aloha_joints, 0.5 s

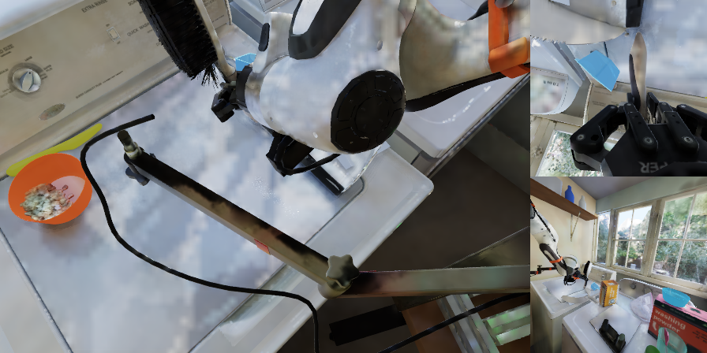R joints 85 26 -37 -119 -95 163 115, 503 -459 99, 19 -75 -63, 89 40 -21, 23. Camera 566 -62 533, -13 -44 -89, -96 28 0
[1.487, 0.459, -0.640, -2.075, -1.655, 2.836, 2.007, 0.28]

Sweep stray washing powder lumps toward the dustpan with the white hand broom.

[1.482, 0.476, -0.636, -2.059, -1.647, 2.842, 2.007, 0.00]
